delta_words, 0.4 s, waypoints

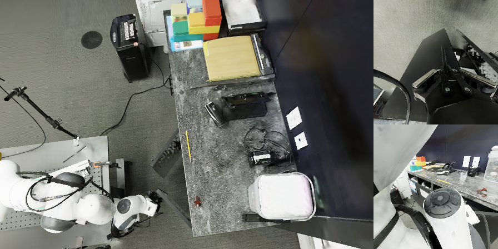R -166 1576 29, 40 91 9, -32 5 95, 13. Camera 1427, 0 95 30, 100 0 0

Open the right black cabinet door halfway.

R left 13 up 2 near 19 tipleft 1 close 13
